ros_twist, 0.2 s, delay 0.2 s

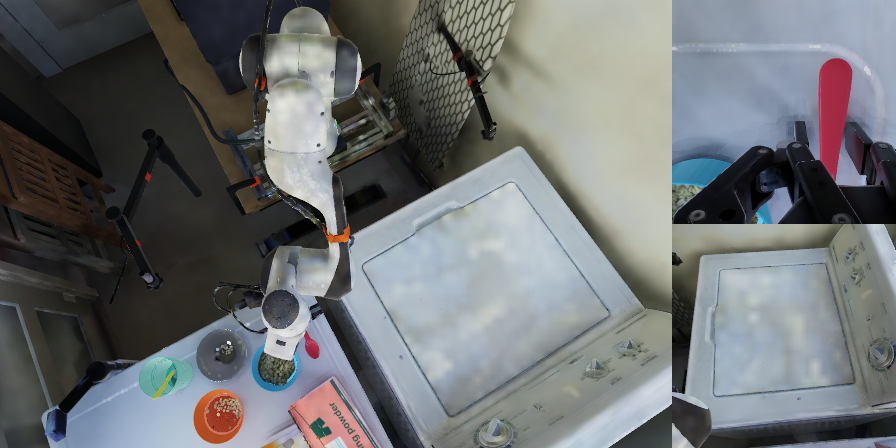R 511 -308 15, 0 1 -100, 2 100 1, 35. Camera 636 -267 1158, -26 14 -95, 48 88 0

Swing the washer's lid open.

twist: {linear: {x: 0.000, y: 0.139, z: 0.046}, angular: {x: -0.12, y: -0.17, z: 0.51}}
gripper: {position: 0.086}
